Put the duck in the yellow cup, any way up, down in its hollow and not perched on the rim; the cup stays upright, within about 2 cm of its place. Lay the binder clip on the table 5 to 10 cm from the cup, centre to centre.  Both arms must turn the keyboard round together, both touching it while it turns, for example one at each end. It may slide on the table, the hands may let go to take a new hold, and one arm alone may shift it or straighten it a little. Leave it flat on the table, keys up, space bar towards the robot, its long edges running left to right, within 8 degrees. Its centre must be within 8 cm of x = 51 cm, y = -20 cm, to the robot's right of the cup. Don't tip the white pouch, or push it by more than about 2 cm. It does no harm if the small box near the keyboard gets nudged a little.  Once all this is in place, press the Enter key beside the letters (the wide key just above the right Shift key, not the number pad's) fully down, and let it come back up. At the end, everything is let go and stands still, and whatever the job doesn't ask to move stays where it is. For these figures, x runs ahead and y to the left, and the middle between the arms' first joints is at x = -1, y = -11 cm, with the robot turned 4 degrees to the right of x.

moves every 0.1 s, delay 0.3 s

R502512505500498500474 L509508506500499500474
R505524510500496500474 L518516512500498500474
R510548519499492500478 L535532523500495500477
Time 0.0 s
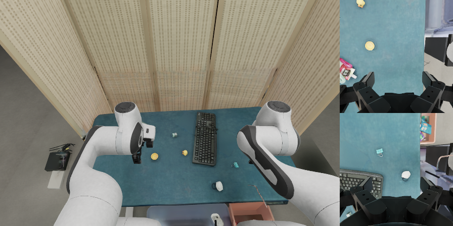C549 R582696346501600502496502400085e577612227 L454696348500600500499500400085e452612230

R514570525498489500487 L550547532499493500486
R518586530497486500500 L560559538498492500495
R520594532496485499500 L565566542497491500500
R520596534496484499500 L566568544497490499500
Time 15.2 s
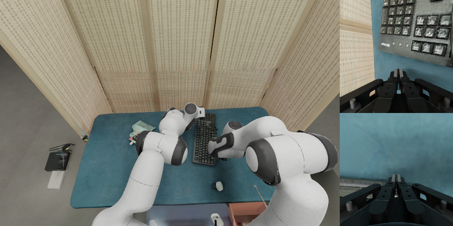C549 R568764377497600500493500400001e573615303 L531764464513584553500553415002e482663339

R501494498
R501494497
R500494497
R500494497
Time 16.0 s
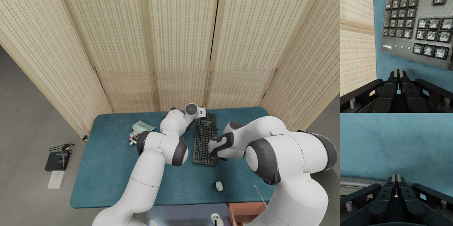C549 R568764378495600501495501400001e573615303 L532763464513583554501555416002e482663338

hold
hold
hold
hold
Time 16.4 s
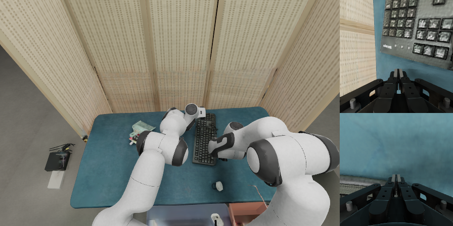C549 R567763377495600501495501400001e573614302 L532763464513583554501555416002e482663338

R500506501 L501505500
R500511501 L502510500
R499515501 L503514500
R499519502 L503516500
R499521503 L503516501
R500521504 L503514501
R500520505 L503511502
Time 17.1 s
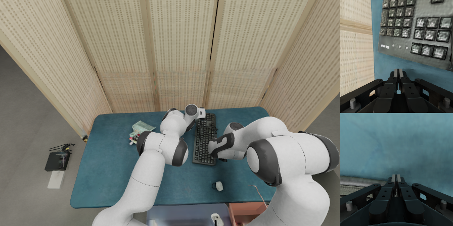C549 R567764376495600500495500400001e573614302 L532765464513583554501554416002e483664339

R501518506 L503508502
R500514507 L503504502
R499511508 L503501502
R496507510 L506500501
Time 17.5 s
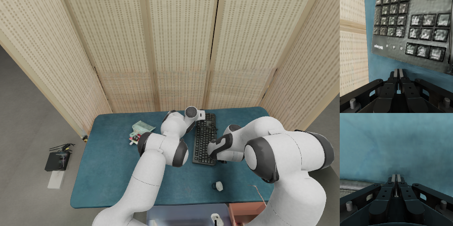C549 R567768375495600500495499400001e573616305 L532770464513583554500554416002e483668339

R492505511 L509500500
R489504511501502499499 L511499499501502500499
R487504510501504499499 L510499499501503500499
R488505509501504499499 L506499500501503500499
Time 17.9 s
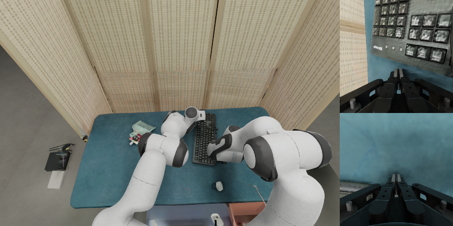C549 R567769375495600499495499400001e573617306 L533770464514583554500554416002e483669340

R490505508501504499499 L503500501
R492505507501503499499 L502501501
R494505508501503499499 L502501501
R494505508501503499499 L502501501
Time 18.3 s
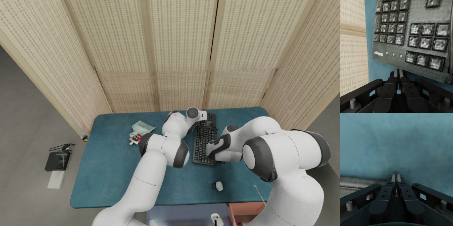C549 R565769375494600500495500400001e572617306 L536770464515583554500555417002e484669339

R493505507
R492505507501503499499
R490505507501503499499 L501500501500502501499
R486505506501505499499 L502501501500504500499
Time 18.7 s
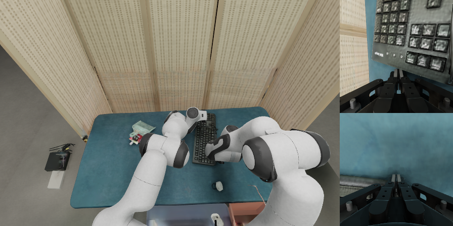C549 R564769375494600500494500400001e572617306 L536770464515582555499555417002e484670339

R482505506501506499499 L503502501500505500499
R476505505501508499499 L504502502500506499499
R470505504501510499499 L506501502500508499499
R467506504501511499499 L508501502500509499499
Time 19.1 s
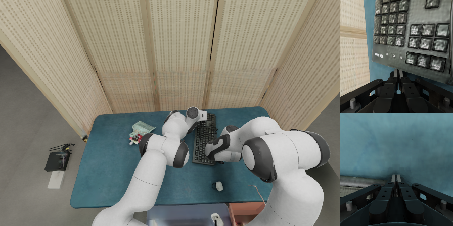C549 R564769375494600500493499400001e572617306 L536770464515582555497556417002e484670340

R466506503501512499499 L509501501500510500499
R467506503501512499499 L511502500500510500499
R468506503501512499499 L512503499499510500499
R500500500500500500499 L500500500500500500499
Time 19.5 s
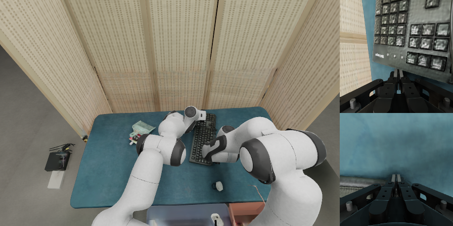C549 R558769375494600500484499401001e569617305 L537770466520582554490556418002e480672341

R500500500500500500499 L500500500500500500499
R504500501
R503500500 L501500498
L501500498
